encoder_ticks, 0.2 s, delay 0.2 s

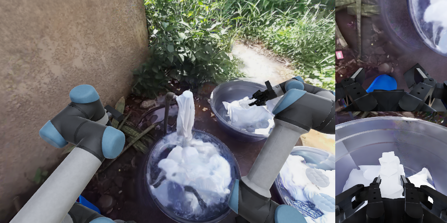R joints -219 -43 66 -85 -49 -129, 711 -524 216, 13 73 -67, 99 -17 1, 30. L joints -204 -116 117 -89 -91 17, 322 331 417, -4 0 -100, -66 -75 2, 85. Camera -46 80 1026, 66 -1 -75, -5 -100 -3
-438,1558,2798,1077,1488,575,30,-277,724,3380,1036,1012,2238,85

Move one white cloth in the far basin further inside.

-442,1572,2792,1087,1491,567,0,-277,724,3380,1036,1012,2238,85
